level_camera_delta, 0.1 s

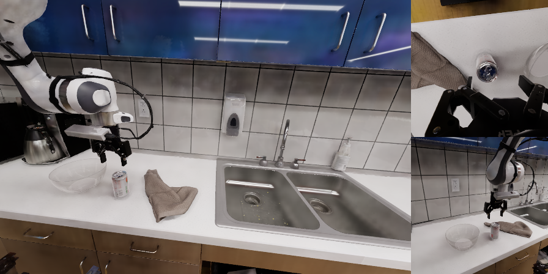R -350 305 523, 1 100 3, -99 0 17, 87. Camera 461, 2 31 95, 100 -6 0

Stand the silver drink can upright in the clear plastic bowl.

R509506510496498501500
